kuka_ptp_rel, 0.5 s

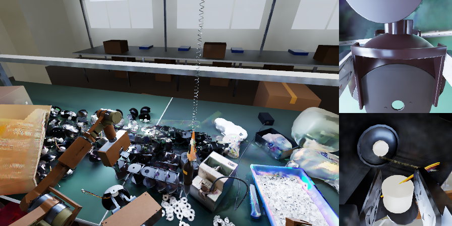R joints 164 -95 -152 -89 -23 50 -110, 572 193 181, 71 70 -10, -69 72 11, 21. L joints 5 91 -80 -53 -24 110 78, 789 245 92, -5 -14 -99, -95 33 1, 58. Base. Camera 248 -1 713, 86 2 -52, 2 -100 -1

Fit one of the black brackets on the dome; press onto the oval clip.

R: PTP_REL {A1 -5.30, A2 -1.75, A3 6.77, A4 1.49, A5 -1.62, A6 -5.29, A7 -6.49}
R: GRIP(0.0)
L: PTP_REL {A1 -2.80, A2 -2.26, A3 -2.92, A4 -3.51, A5 1.58, A6 7.99, A7 -12.47}
L: GRIP(47.0)
SET_base({forward 0.0, left 0.0, turn_left 0.06})
